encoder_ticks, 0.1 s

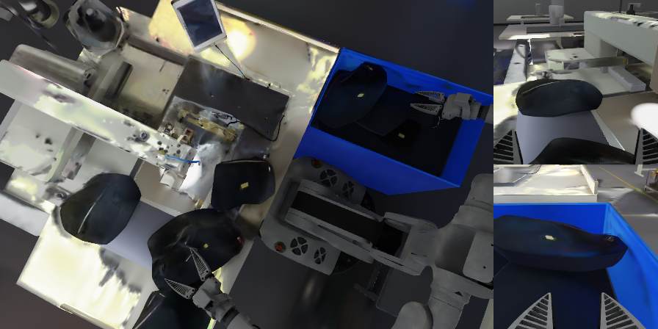R joints -151 -8 61 -103 37 3 55, 164 -599 -9, 89 1 -46, 1 -100 1, 47. L joints 56 60 6 -89 -55 44 -16, 762 416 210, 90 -23 -37, -25 -97 1, 119. Camera 617 174 1462, 7 -14 -99, -91 -42 0
331,1959,2738,871,2469,2077,2669,47,2688,2733,2114,1038,1423,2545,1870,119

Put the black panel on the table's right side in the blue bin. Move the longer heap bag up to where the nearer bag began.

316,1963,2749,841,2483,2054,2659,48,2688,2733,2114,1038,1423,2545,1870,120
